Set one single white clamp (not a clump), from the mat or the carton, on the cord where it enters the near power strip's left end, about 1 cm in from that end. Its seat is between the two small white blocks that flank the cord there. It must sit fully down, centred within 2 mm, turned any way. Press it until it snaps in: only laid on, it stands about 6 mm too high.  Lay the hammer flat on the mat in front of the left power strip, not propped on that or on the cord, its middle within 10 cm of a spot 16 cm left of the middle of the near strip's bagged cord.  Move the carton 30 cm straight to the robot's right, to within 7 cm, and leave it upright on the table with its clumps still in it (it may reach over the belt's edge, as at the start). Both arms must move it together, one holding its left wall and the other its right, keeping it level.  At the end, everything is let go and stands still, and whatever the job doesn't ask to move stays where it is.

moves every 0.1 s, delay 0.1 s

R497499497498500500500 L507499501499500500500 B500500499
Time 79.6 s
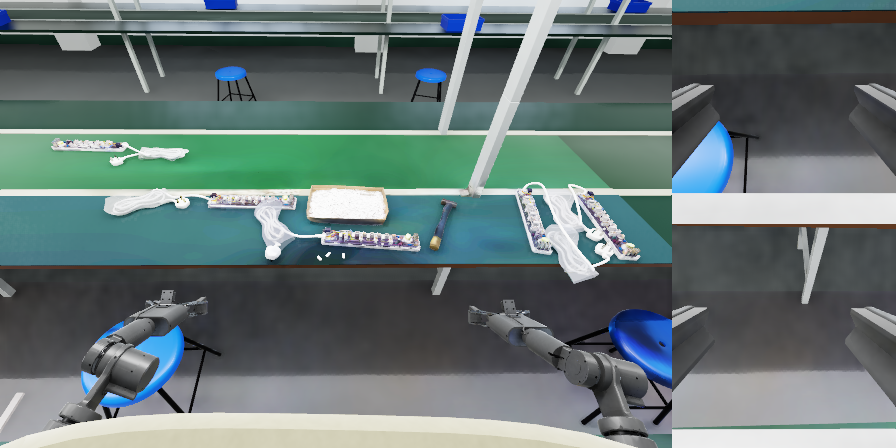C544 R605695372501568573600499500078e604637237 L397693377499567574600501500079e393637242 E500543

R495498494497500500500 L520497504498501499500
R491496491495500500493 L536495506495502499495
R489495488494500500493 L550493509493503499494
R485493483492500500488 L560492510492503500492
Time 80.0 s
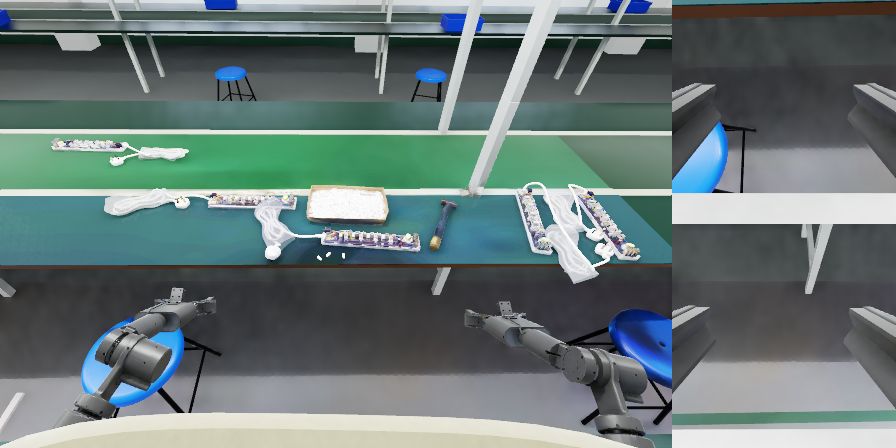C544 R600694368500572569600499501074e601638238 L405693377500572570600501499076e398637247 E500543

R481492480489500500494 L566491511491503500500
R478491479488501500489 L566490512491503499500e521489544
R477490477488501500493 L565489512491503499500e515486547
R476490476488500500488 L565489511491504500494
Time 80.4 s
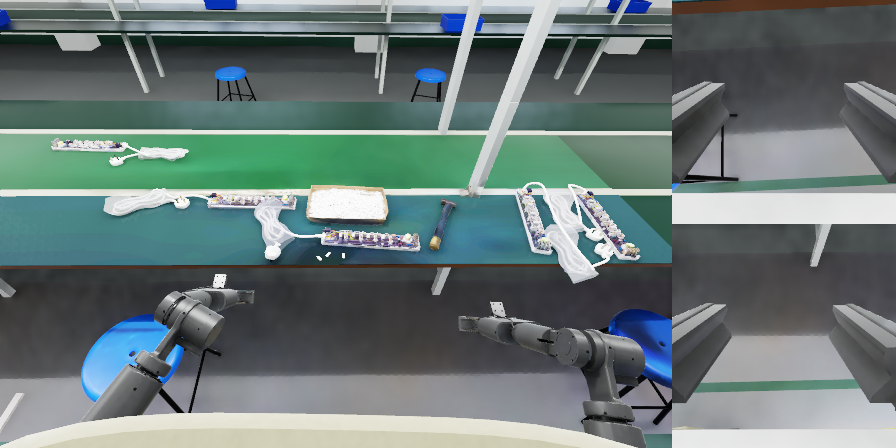C544 R592690359500583556600500500060e594637243 L431691381501581559600501496071e410634263 E500543

R477489477488500500494 L565490511491503500494
R478490478489500500489 L566488512492503500492e525469549
R479491480490500500494 L567487512492504500500e522462551
R483493484491500500492 L560487512492504500495
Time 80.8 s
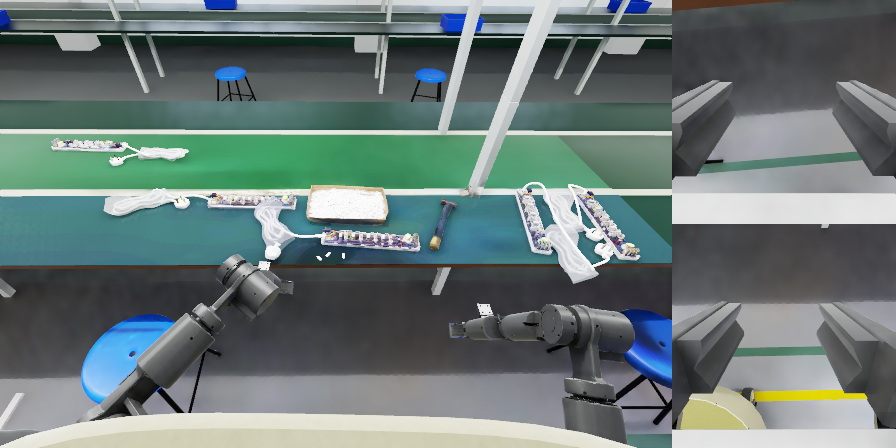C544 R581686349500591541600500500046e586636250 L457689384503589546600501492063e422623282 E500543

R487494487493500500500e499496515 L557488510493503499500
R491495490495500500495e503498511 L542489508495502499500
R494496493496500499500 L524491506498502500500
R497499496 L514493504
